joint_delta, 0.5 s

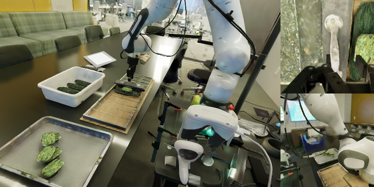R joints -11 32 -12 -121 16 153 -42, 530 -228 105, 2 0 -100, -13 99 0, 48. Camera 123 716 586, 28 -82 -50, -92 -38 12

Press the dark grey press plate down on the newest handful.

R493558502546496500493499
